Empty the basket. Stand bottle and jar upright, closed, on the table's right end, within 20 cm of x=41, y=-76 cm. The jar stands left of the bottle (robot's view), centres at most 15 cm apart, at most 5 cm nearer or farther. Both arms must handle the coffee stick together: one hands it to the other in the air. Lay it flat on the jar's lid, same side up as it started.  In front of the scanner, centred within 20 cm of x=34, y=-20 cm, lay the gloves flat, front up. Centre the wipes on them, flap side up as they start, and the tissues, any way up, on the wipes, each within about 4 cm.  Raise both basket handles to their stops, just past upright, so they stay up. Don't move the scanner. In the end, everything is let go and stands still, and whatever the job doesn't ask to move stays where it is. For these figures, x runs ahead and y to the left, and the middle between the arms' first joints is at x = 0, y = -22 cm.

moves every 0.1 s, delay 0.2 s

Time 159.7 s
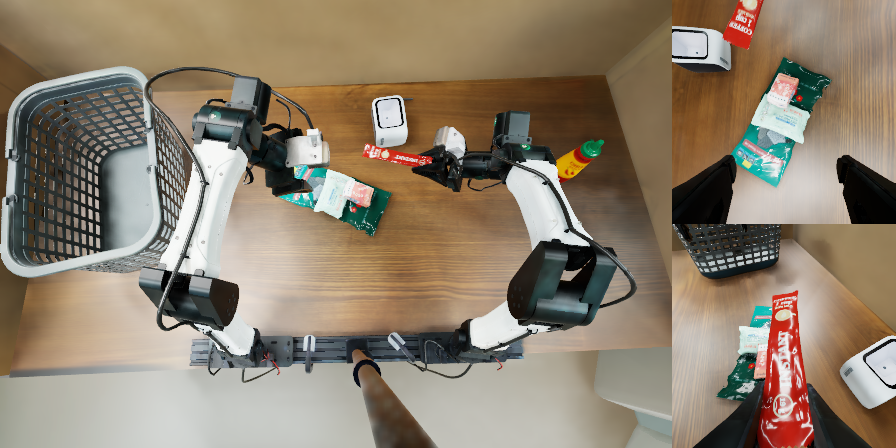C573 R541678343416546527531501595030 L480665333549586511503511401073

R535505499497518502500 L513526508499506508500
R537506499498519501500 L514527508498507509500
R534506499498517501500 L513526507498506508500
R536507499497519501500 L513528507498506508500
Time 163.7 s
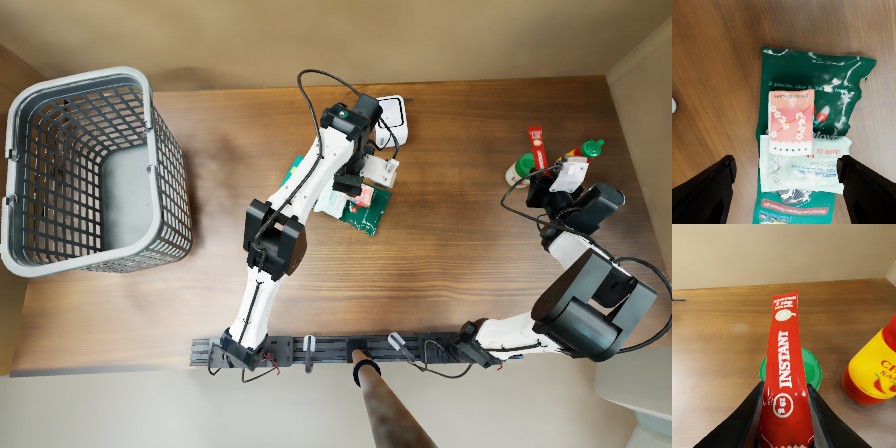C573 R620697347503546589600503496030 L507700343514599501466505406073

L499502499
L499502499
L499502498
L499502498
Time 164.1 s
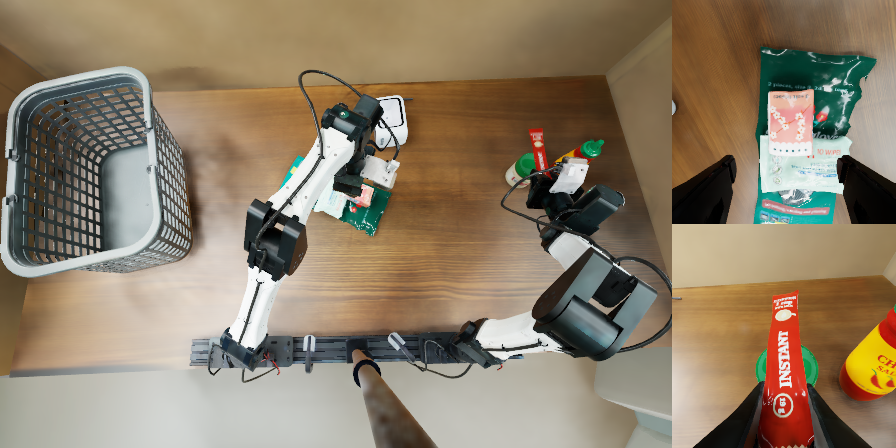C573 R620697347503546589600503495030 L507700343514599501466505406073

L499502498
L499502498
hold
hold
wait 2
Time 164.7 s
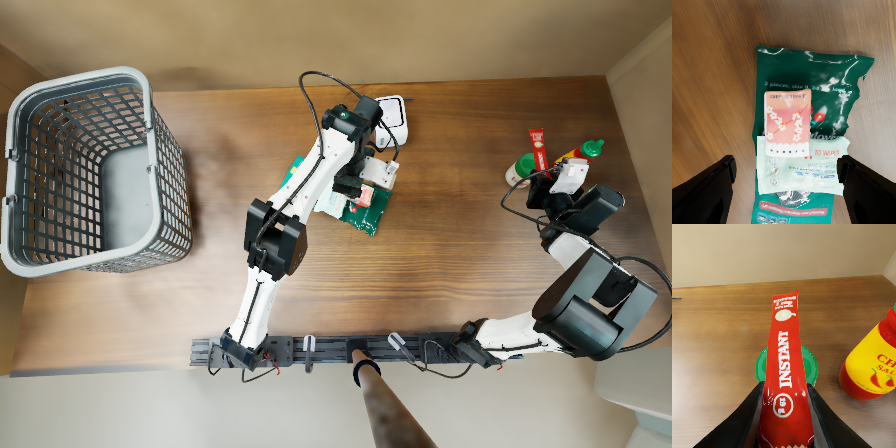C573 R620697347503546589600503495030 L506700343513599500466504406073

hold
R500507501 L501509501499500500500
R501515501 L503520500498500501500
R500520500 L503527500498500502500
R499520499 L503530499497500502500
R500514500 L503528498496500502500
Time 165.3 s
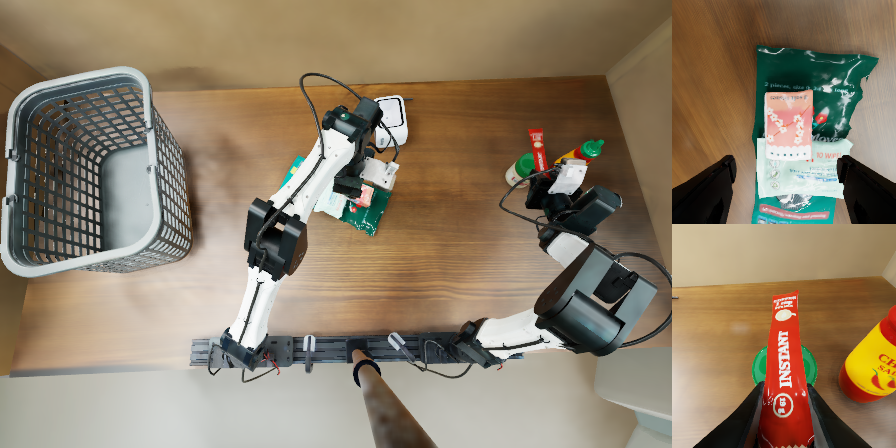C573 R620701347504546589600502495030 L507704343513599499466504406073

R500508500 L503518499
R500504500 L503515499
L504513500
L503513499499499501500
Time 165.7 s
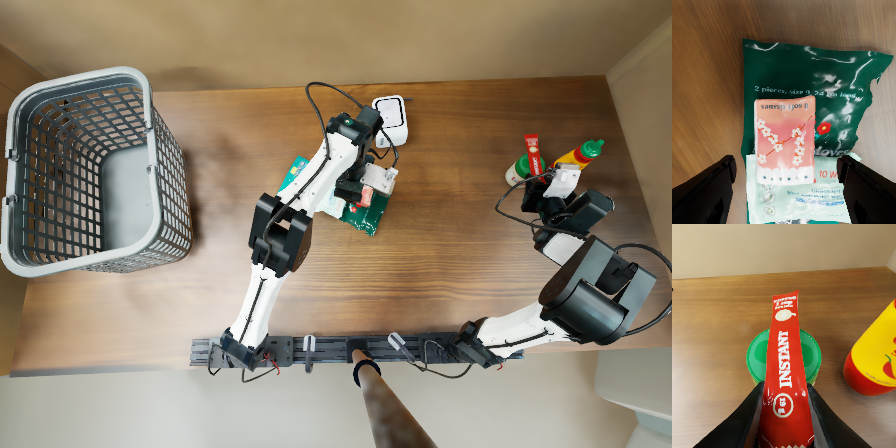C573 R620705347504546589600502495030 L507710343511599497466501406073

L503513498
L503514499
L502515499498499502500
L502514499498499502500
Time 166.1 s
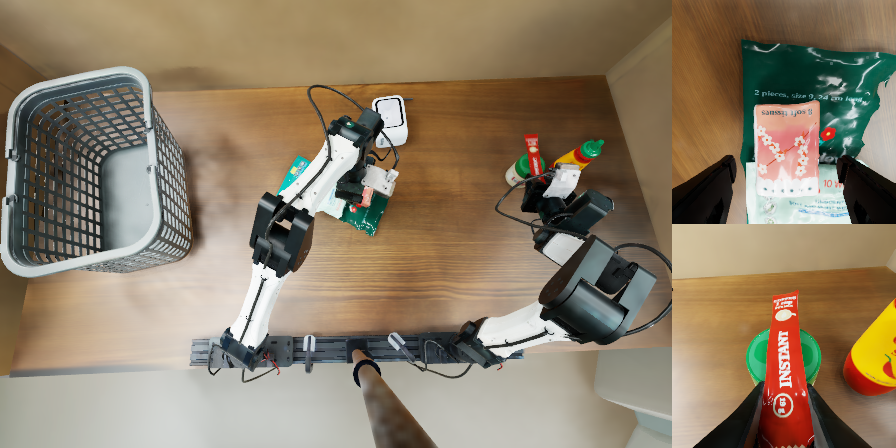C573 R620705347504546589600503495030 L508712343511599497465501406073

L502511500
L502505501
L502502501
L502502501
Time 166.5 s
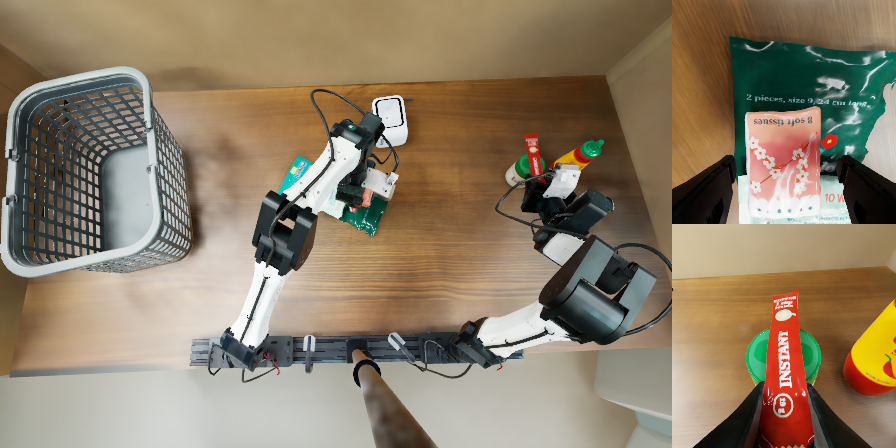C573 R620705347504546589600503495030 L508716342510599495465498406073

L502502501
L502502501
L502502501
L501502502
L501501502
L501500502
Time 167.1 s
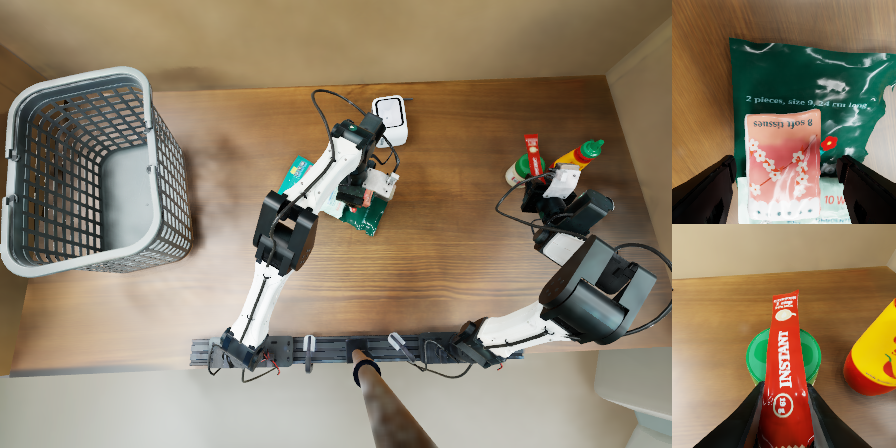C573 R620705347504546589600503495030 L508716342510599495466498406073

L501498502
L501497502
L501497502
L501497502
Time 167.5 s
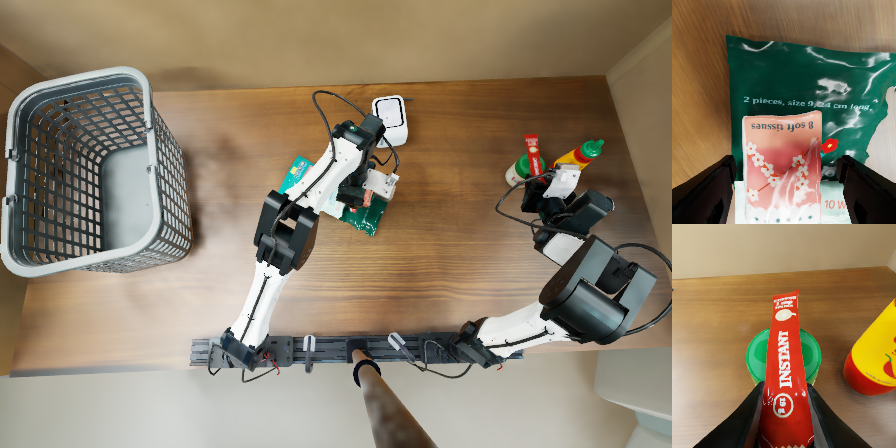C573 R620705347503546589600503495030 L508717342509599494466498406073

L501497502
L501498502
hold
hold
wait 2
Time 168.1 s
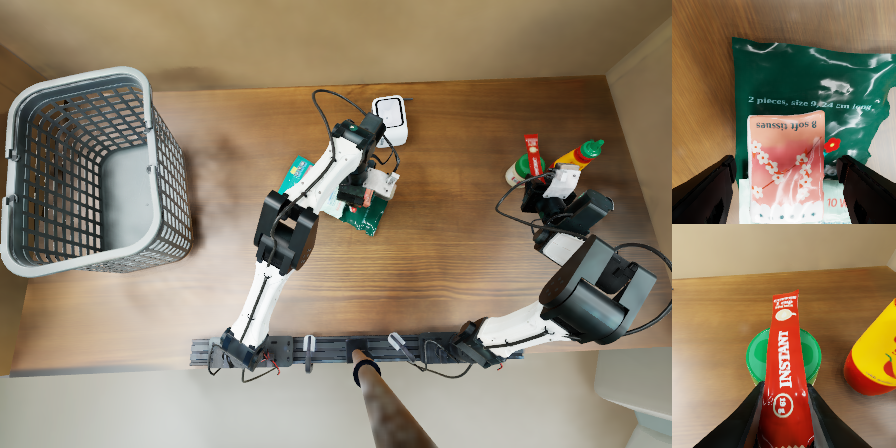C573 R620705347503546589600503495030 L508716342510599495466499406073

R499499500500500500531 L500500500500500500495
R499500500500500500531 L500500500500500500495
R500499500500500500515 L500500500500500500494
L500500500500500500494
L500500500500500500494
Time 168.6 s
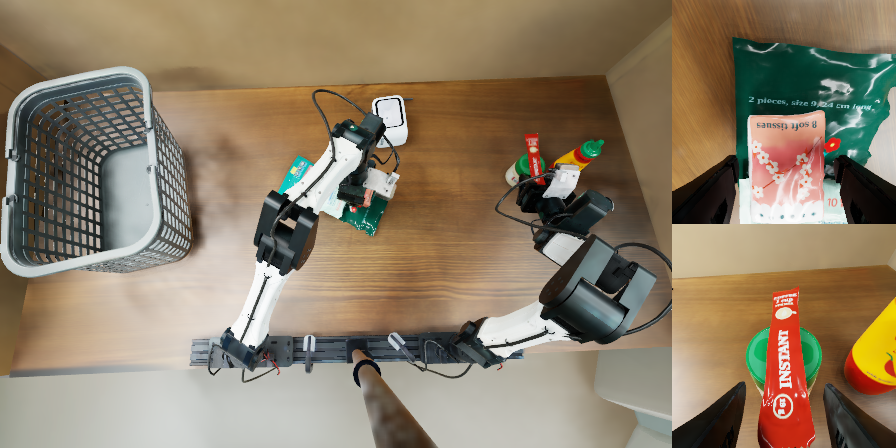C573 R620705347503546589600503495060 L508716343510599495466499406068

L500500500500500500494
L500500500500500500494
R500498501 L500500500500500500494
R500498501 L500500500500500500494
